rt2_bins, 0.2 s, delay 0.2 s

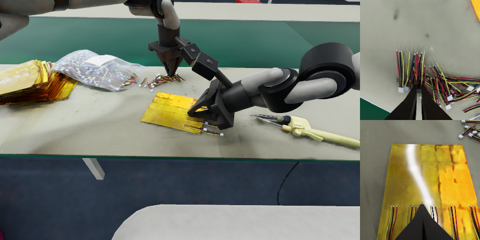R 366 27 14, 21 76 -62, 97 -26 1, 0. L 541 86 16, 0 -1 -100, -65 76 -1, 5. Base. Camera 62 59 302, 70 0 -72, 1 -100 1

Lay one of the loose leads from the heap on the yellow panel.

0 128 128 128 128 128 128 255 129 130 131 128 129 129 255 128 128 128
